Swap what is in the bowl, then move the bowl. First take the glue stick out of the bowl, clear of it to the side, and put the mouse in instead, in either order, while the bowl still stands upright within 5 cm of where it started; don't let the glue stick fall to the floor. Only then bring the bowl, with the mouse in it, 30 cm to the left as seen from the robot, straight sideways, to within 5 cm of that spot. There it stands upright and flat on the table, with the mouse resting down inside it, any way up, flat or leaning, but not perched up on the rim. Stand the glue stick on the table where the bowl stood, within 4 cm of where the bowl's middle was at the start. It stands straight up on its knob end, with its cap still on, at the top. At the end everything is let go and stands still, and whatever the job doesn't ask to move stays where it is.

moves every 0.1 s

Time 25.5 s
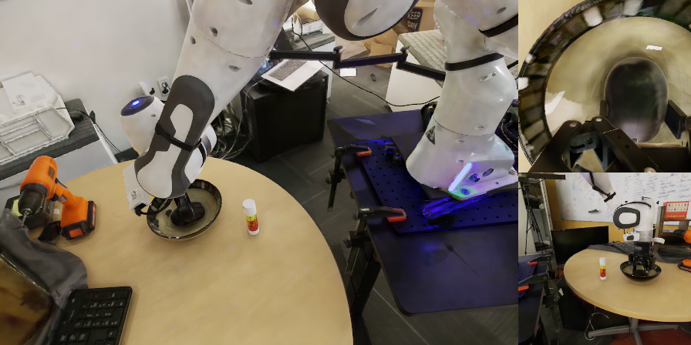C544 R437650371501600502459499591061e522508349

R498504497
R499504497
R499504497
R499504497
R499504497
R499504498
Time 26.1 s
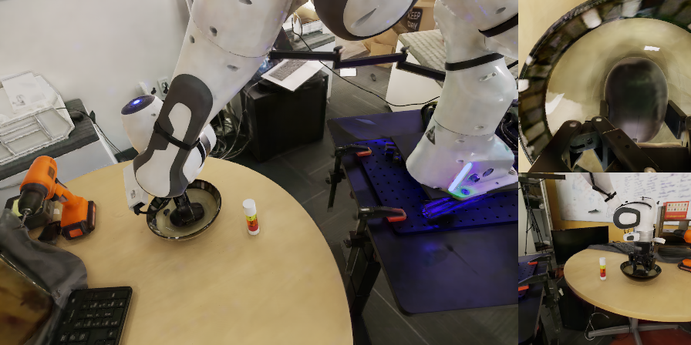C544 R437650371500600500461500592061e522508349

R500504498
R500504499
R501504499
R501504499500499500520
R501504499500499500520
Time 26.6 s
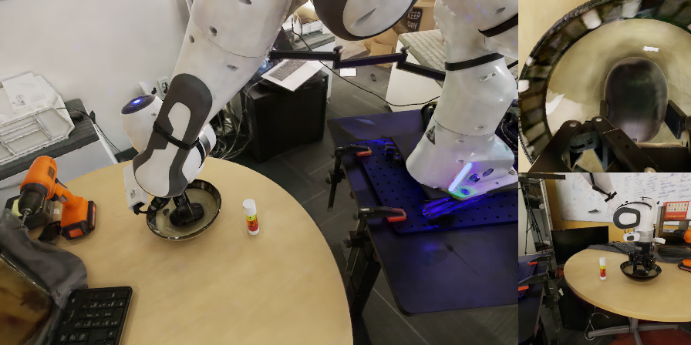C544 R437651371500600500461500592065e522508349

R501504499500499500520
R500503500500499500513
hold
R499496502
R500495501
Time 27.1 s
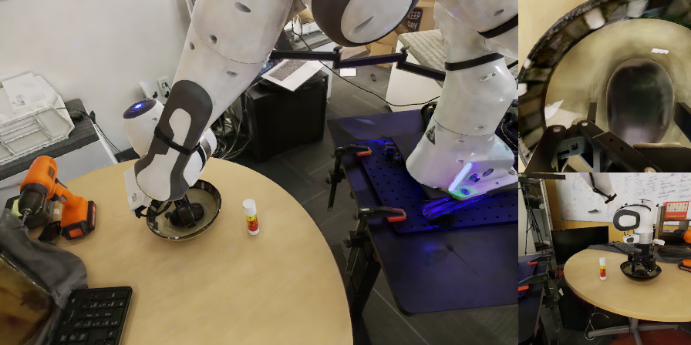C544 R437652371500600500460500592082e521509349

R501496501
R502496500
R502496500
R502496500
R502496500
R502482500496501499500
R503467499492502497500
R502441506485504494500
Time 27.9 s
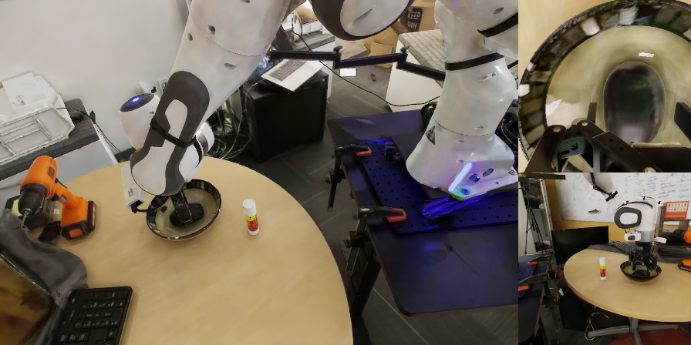C544 R435648371500600497461503592082e522507352

R503420514479506492500
R496424539473507490500
R490437560468508489500
R486473569469508489476
R484507568471508489476
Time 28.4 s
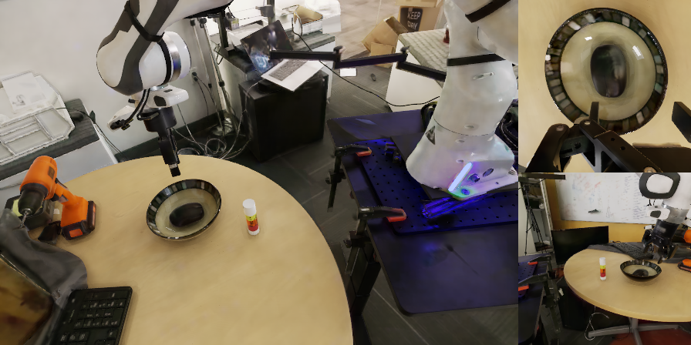C544 R433623389508593464472537589073e523500372

R485530546479505491466
R485543525485503493475
R487539504492500494485
R489528493497499495494
R492516491499498496500
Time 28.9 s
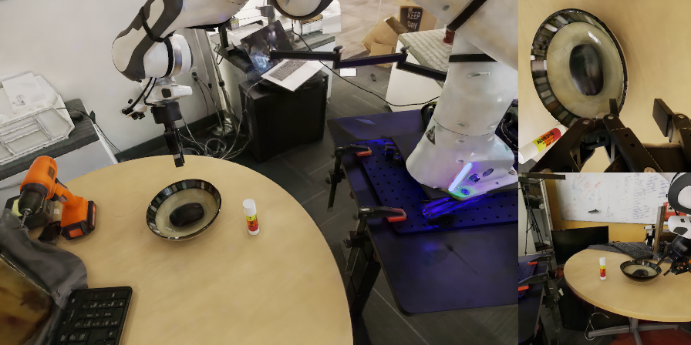C544 R431631400510585448478553582043e518515389

R495508493500499497500
R498505496501500496500
R500506498501501496500
R501507499501501496500
R502507501501501497500
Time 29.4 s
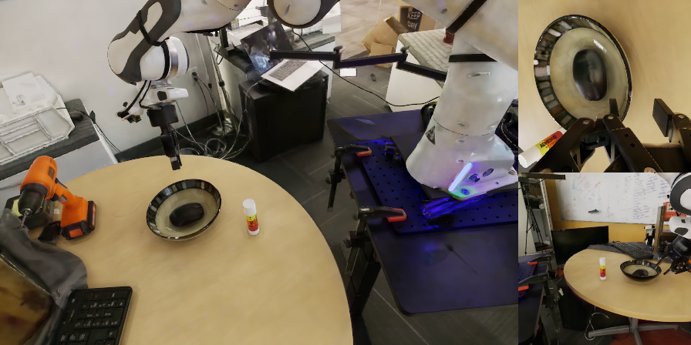C544 R429632398512584448478554581043e517518389

R502505502
R502502503
R501499503
R501498502
R501498501
